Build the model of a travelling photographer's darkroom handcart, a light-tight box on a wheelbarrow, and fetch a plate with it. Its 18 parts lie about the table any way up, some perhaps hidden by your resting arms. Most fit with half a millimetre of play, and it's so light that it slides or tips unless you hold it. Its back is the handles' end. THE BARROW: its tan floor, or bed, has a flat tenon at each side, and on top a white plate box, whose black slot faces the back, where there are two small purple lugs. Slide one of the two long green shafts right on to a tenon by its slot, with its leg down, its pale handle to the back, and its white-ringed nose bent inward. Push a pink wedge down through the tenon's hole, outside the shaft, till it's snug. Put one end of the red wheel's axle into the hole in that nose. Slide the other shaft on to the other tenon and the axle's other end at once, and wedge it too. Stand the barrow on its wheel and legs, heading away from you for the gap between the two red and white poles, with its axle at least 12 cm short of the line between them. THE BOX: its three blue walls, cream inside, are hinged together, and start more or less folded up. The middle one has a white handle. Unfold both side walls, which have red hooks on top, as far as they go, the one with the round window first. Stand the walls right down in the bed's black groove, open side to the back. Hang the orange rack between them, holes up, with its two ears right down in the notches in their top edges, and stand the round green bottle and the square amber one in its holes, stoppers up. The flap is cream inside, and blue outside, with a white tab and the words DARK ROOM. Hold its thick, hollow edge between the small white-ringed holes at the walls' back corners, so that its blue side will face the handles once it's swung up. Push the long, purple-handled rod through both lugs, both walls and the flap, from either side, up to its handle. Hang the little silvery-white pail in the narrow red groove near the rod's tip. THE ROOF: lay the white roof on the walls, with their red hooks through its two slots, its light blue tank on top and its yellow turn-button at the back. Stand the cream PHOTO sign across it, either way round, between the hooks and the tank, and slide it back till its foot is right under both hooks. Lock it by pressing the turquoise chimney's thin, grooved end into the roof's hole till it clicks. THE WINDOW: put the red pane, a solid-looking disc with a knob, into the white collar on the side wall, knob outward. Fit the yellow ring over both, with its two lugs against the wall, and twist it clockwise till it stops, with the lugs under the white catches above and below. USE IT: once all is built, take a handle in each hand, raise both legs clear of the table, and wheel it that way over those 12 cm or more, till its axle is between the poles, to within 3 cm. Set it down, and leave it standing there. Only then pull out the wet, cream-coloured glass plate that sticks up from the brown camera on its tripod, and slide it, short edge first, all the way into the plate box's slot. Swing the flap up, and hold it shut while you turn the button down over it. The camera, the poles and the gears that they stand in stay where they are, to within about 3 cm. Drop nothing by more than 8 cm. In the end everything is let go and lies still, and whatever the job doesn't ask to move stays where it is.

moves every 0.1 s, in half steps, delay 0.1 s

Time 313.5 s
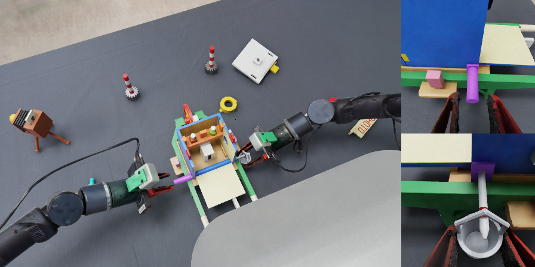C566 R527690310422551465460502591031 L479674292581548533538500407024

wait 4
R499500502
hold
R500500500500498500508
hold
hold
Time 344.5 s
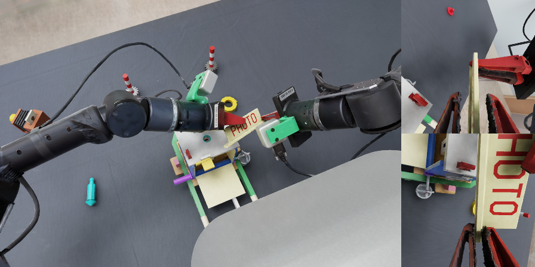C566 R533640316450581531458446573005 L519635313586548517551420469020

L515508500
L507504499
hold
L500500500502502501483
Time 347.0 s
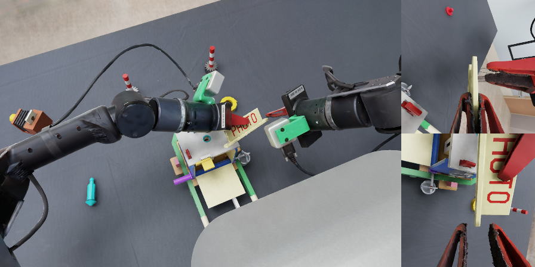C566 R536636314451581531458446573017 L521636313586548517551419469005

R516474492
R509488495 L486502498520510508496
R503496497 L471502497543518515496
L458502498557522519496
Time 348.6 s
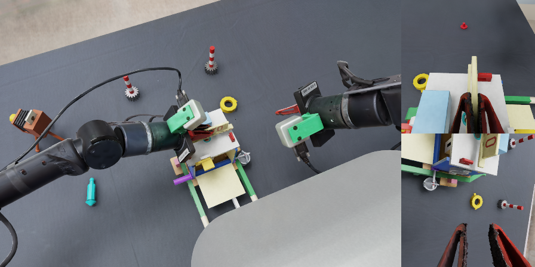C566 R539630313450581532459446573017 L503644312580550533538500407005

hold
L501506503
L501512503503498499496
L500516500
L501518498
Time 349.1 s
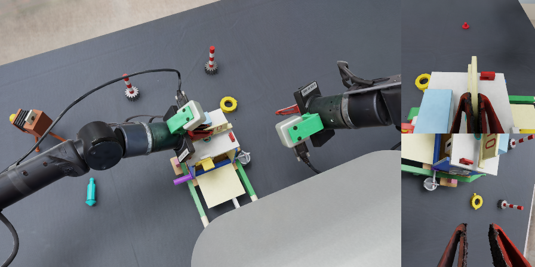C566 R539630313450581532459446573017 L503645313580549534538502408005

L502516501
L502514501
L502510501
L502506501
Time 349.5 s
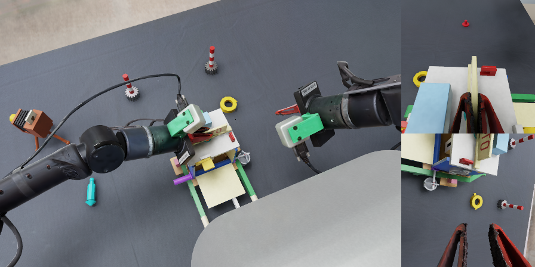C566 R539630313450581532459446573017 L503648313580549534539501408005

hold
hold
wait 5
L503500497
L504498495498502499496
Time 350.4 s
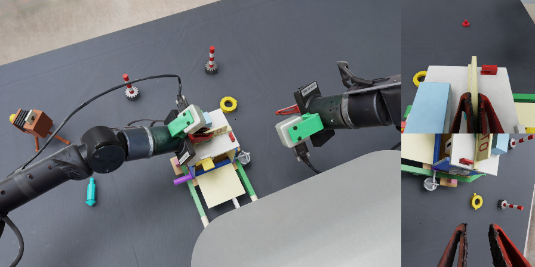C566 R539630313450581532459446573017 L503649313580549534539502408005

L504498495
hold
hold
hold
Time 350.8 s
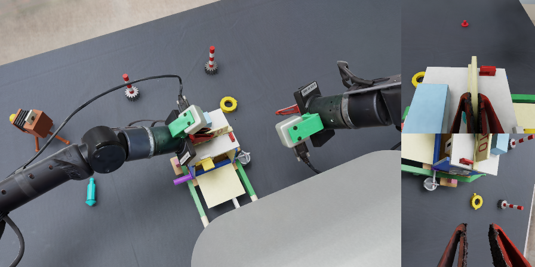C566 R539630313450581532459446573017 L503649313581549534538501408005

L501498498500500500515
L500498500500500500515
L500500500500500500511
hold
hold
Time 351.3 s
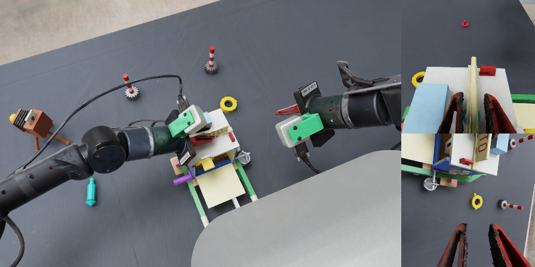C566 R539630313450581532459446573017 L503649313581549534538501408018

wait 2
L497506501
L497512501
L500516500
L500520500
L500516500
L499514502
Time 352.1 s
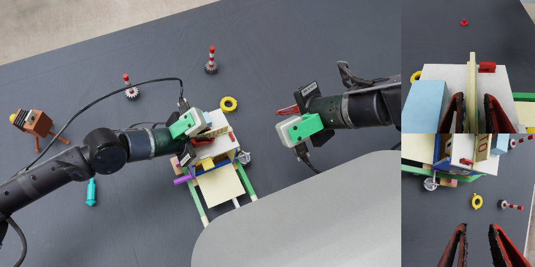C566 R539630313450581532459446573017 L503651312581549533537501407018

L501508498
L503504493
L504502489
L505502487
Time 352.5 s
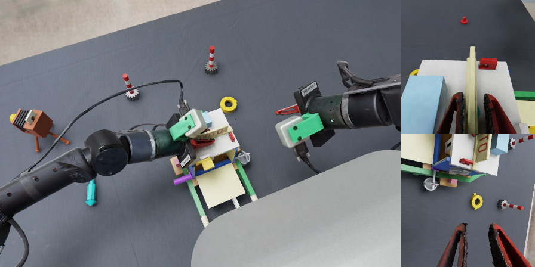C566 R539630313450581532459446573017 L504653312581549533538501407018

L504502484
L504502484
L504504484
L503504486
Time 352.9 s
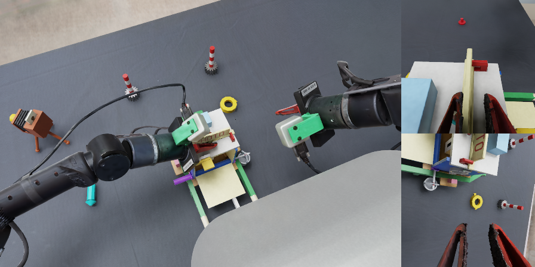C566 R539630313450581532459446573017 L505652310581549534538501407018

L503504488
L502504490
L501504492
L500504496
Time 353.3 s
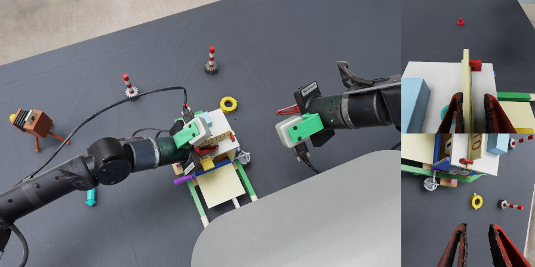C566 R539630313450581532459446573017 L506652308581548534538501407018

hold
hold
hold
hold
hold
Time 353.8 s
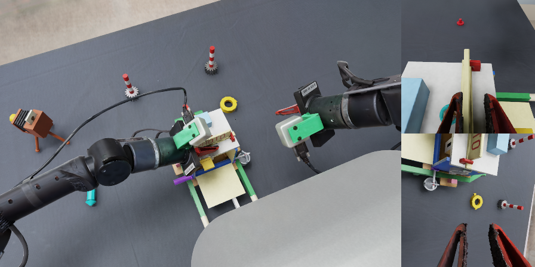C566 R539630313450581532459446573017 L506652308581548534538501407018

hold
L501502498
L500502496
L500502494
L501502496
hold
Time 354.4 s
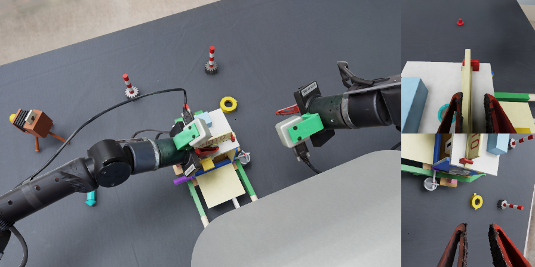C566 R539630313450581532459446573017 L506652308581548534538501408018

hold
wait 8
L488494497
L477488497501502503500
L454476490
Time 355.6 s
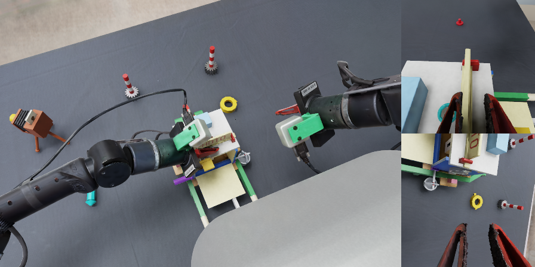C566 R539630313450581532459446573017 L505652307581548533538501407018

L439462486
L417480477494482504505
L403500474489468506505
L385530471486454514512
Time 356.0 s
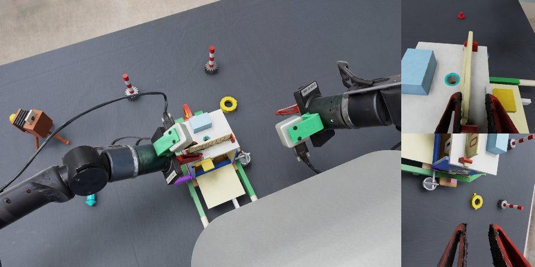C566 R539630313450581532459446573017 L494650302578552535543497410022

L370552469480440518510
L366562463478438517515
L371560461478440517511
L373562462477440519515
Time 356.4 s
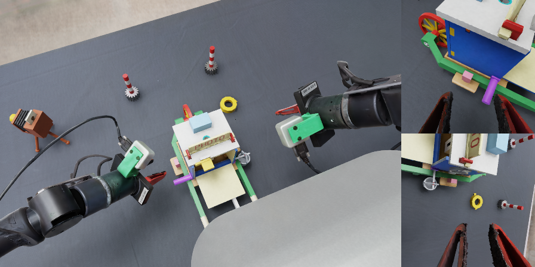C566 R539630313450581532459446573017 L473660296557565551572491431037

L376560461478440517510
L376560461478440517509
L374562460475440518505
L385556464478444517500
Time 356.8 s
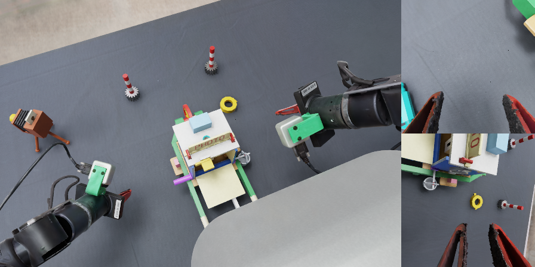C566 R539630313450581532459446573017 L445676286518582554597493477054

L394552468481448516500
L422540479485462511500
L446526489491474507500
L474510500497488503500
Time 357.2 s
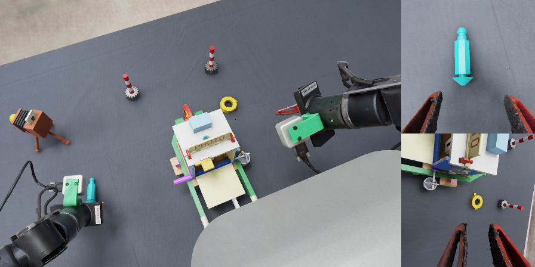C566 R539630313450581532459446573017 L426686278493590543599502510055

L493500508
L500494511
L502494512
L500494511
L500494511
L501494509
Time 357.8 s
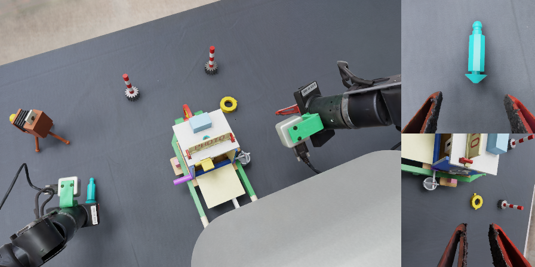C566 R539630313450581532459446573017 L424687277491591541599504514055

L500496506
L500498504
hold
hold
hold
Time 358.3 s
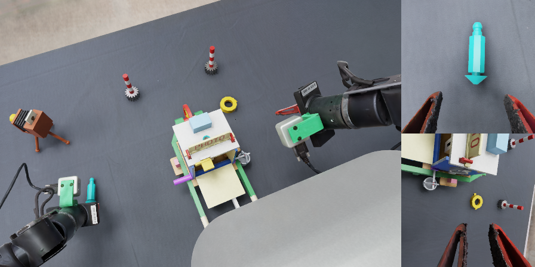C566 R539630313450581532459446573017 L424687278491591541599504514055

hold
L499516513
L501534524503500499500
L505542526501502498491
L506546517499502497491
L504534512498500499492
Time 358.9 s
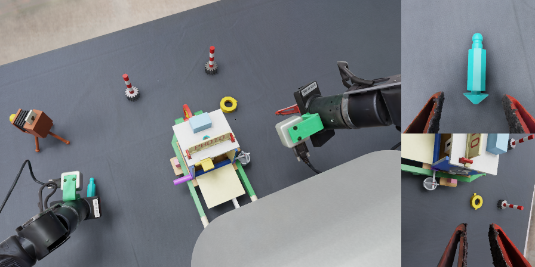C566 R539630313450581532459446573017 L423691282491590542599503514052

L502524505
L504512501
L503508499
L501504498500502500460
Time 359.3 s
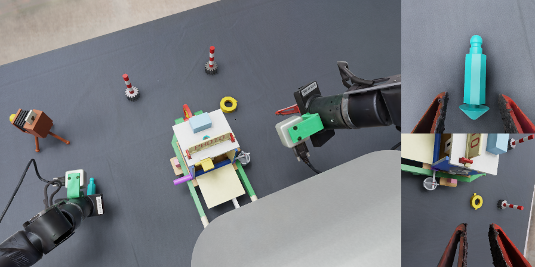C566 R539630313450581532459446573017 L423696284492590542599503514044

L501504496500502500460
L500504496500500500471
L500504496500500500475
L500504496500500500475
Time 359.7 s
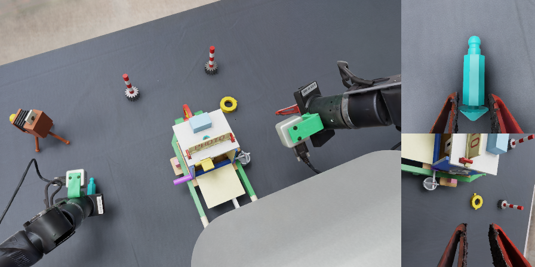C566 R539630313450581532459446573017 L424696285492590543599503513026

L501504496500500500475
L501504496
L501504496
L501502496
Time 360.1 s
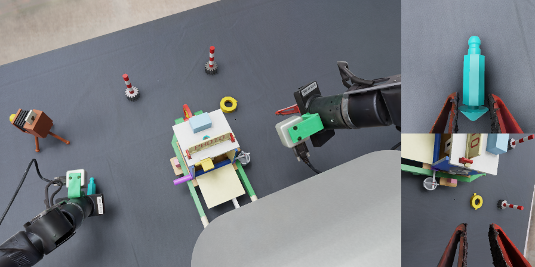C566 R539630313450581532459446573017 L424696285492590543599503513026

L500502496
hold
hold
L501478496
L502454494
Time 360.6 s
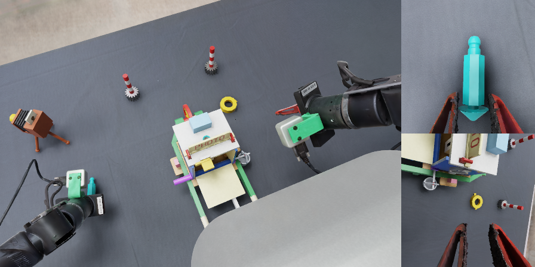C566 R539630313450581532459446573017 L424696284492590543599503513026

L509432510501518509490
L513416531505534519490
L528412548510552530490
L541414558511566537490
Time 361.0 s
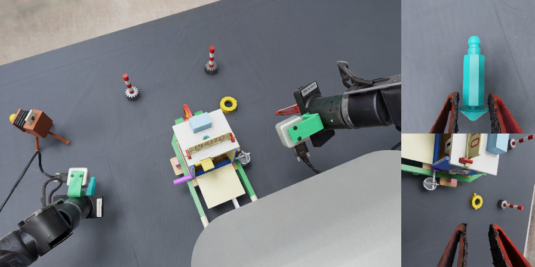C566 R539630313450581532459446573017 L426686284491590542599511497026

L549412561510572541490
L548408563511572541490
L547404560511570541490
L544402557512568544490
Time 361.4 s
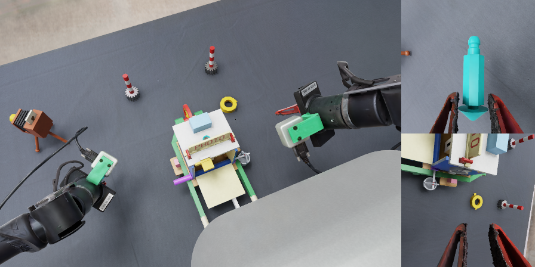C566 R539630313450581532459446573017 L435672293490586550578538450026

L546400553512568546490
L548402547512566546490
L549404544513566548490
L551406540513566548490
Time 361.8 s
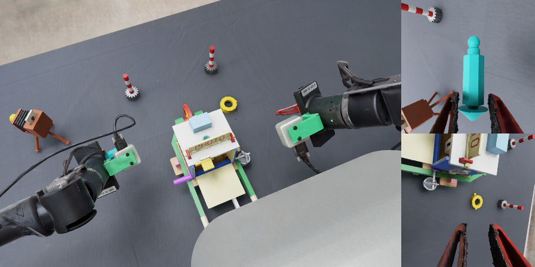C566 R539630313450581532459446573017 L443656302490580559530559425026

L554412537513564548490
L553414534512564550490
L559422530514564551490
L562424529516564552490
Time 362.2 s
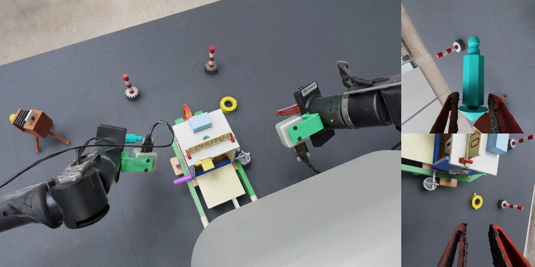C566 R539630313450581532459446573017 L453642307493574567471563428026

L568436525517564550490
L572442525517564548490
L581456520517564548490
L586464517520566547490
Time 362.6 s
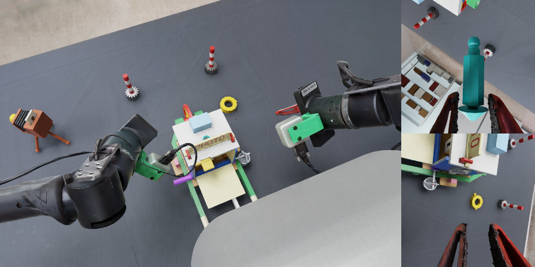C566 R539630313450581532459446573017 L466633311501567574423548457026

L597476511523566546490
L600486508523566544490
L612502500525566540490
L614508496528566537490
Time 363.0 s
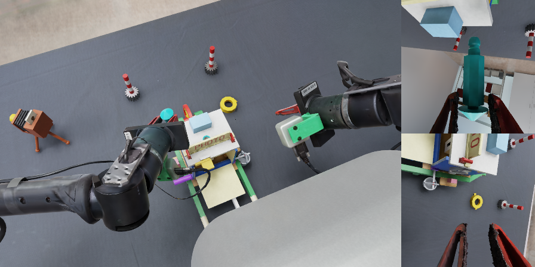C566 R539630313450581532459446573017 L483630314516558580402519505026

L596522491522552526490
L571528494517536516490
L538524498510518508490
L512520503
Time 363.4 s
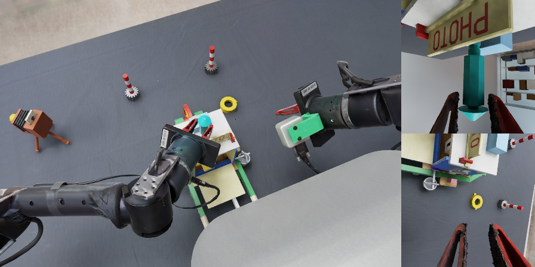C566 R539630313450581532459446573017 L500636312532552579408499539026

L500504504
L500494504
L500490504
L500488504
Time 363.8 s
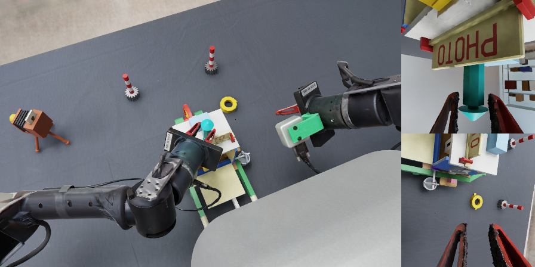C566 R539630313450581532459446573017 L501638312533552578408499539026

L500488504
L500488504
L500492504
L501494503
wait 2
L501498498501496498490
L501500496501490498490
